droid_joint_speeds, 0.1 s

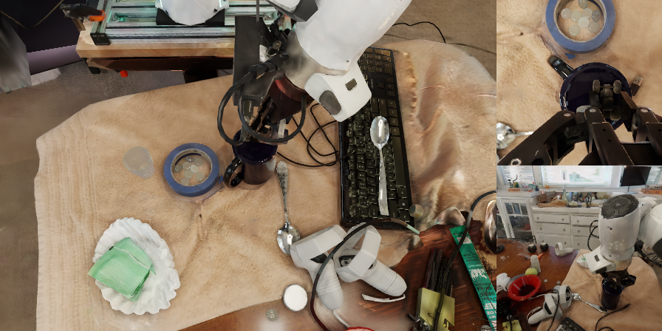R joints -14 13 42 -131 -34 125 -38, 450 165 131, -1 -34 -94, -100 2 0, 25. Camera 777 145 641, -45 0 -89, 0 100 1

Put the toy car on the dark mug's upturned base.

[0.00, -0.01, 0.00, -0.02, 0.02, 0.03, 0.02, 1.00]
